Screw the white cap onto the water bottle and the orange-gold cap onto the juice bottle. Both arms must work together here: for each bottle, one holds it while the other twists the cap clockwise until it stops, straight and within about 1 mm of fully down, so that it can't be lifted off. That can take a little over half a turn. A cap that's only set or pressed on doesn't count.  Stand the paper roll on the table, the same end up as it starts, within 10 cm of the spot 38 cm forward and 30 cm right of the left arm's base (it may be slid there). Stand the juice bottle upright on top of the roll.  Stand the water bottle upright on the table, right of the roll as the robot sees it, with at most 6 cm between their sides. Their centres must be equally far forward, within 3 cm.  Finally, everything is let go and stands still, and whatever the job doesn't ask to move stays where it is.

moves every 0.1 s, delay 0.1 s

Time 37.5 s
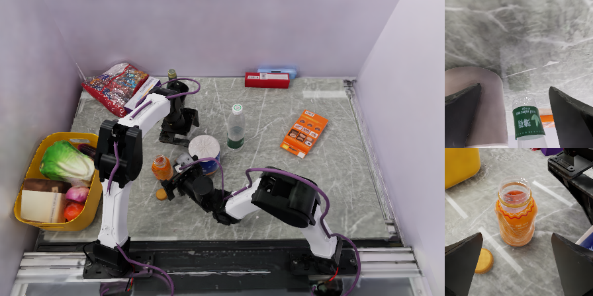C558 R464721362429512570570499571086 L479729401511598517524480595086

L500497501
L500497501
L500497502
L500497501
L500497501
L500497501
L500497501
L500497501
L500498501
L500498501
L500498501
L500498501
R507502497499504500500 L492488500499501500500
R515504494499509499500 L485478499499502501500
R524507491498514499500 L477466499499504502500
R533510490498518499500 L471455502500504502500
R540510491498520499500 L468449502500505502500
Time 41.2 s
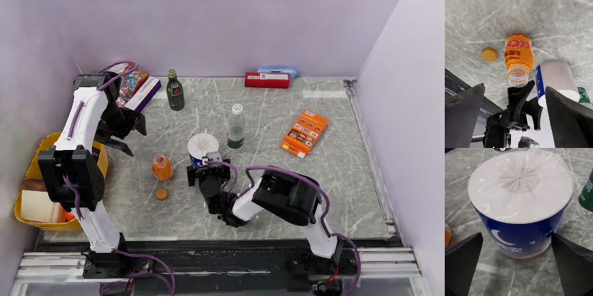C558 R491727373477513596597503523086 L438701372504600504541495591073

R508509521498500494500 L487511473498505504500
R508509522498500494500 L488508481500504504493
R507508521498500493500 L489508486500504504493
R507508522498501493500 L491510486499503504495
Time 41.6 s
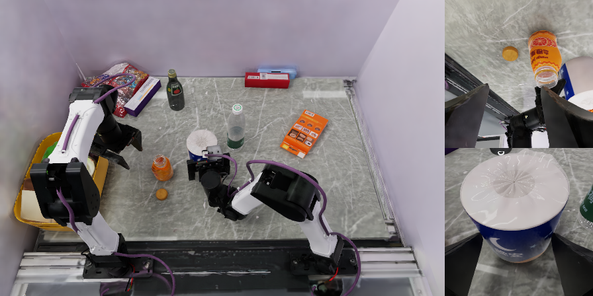C558 R491727378477513596597503523086 L436703362502600501544498590066

R509508520498501493500 L491509488499503503500
R509509516498501494500 L492508492500502503500
R509509513498501494500 L492506497500502503500
R509509513498501494500 L493505501
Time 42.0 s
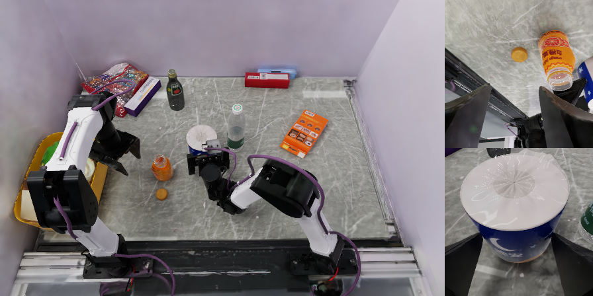C558 R491727384476514596597503523086 L435704357501600500546499589062

R510509514498501494500 L494504503
R510508514498501494500 L494505503
R510508513498501494500 L494505503
R510509510498502493500 L495504503
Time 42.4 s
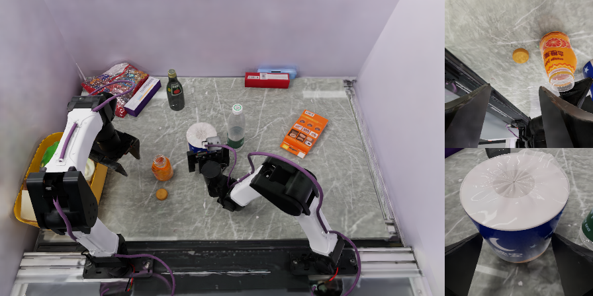C558 R491727387476514596597503524086 L435704357500600501547499588062

R510509507499502493500 L496504502
R510509505499502494500 L498504501
R510508505498502494500 L499504500
R510508505498502494500 L500504500
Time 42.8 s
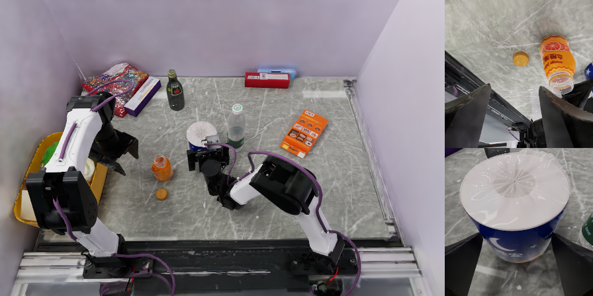C558 R491727388476514596597503524086 L434705357498600502547499588062

R510508505498502494500 L500503500
R510507504499502495500 L501503500
R509507503499502496500
R507506502499501497500
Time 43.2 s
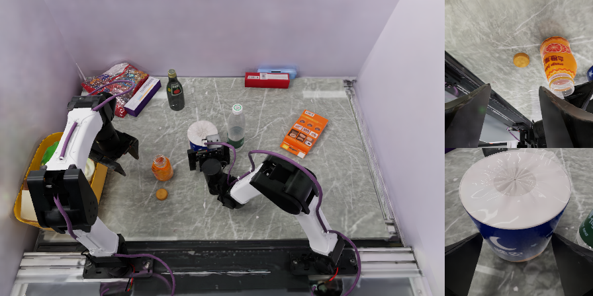C558 R492728389477515596597501523086 L433706358498600501548500588062

R504505500
R503504499
R502503498
R501503498
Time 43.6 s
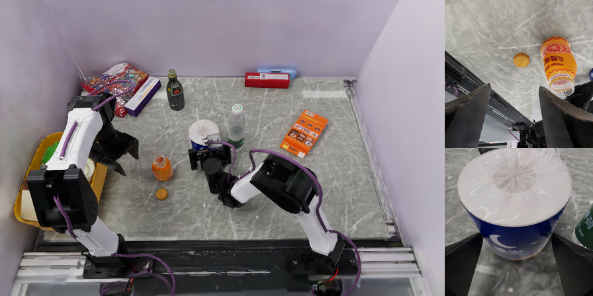C558 R493729389478516596597499523086 L433706358498600501548500588062

R501502499
R501502499
R501501499
R501501499
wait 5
